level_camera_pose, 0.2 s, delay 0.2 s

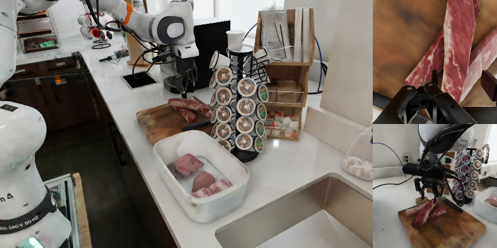R -25 402 946, 1 100 2, 49 -2 87, 59. Camera 512, -4 50 87, 100 8 0
R494600487501600502549498587059

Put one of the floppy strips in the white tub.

R493602488500600500551500586060
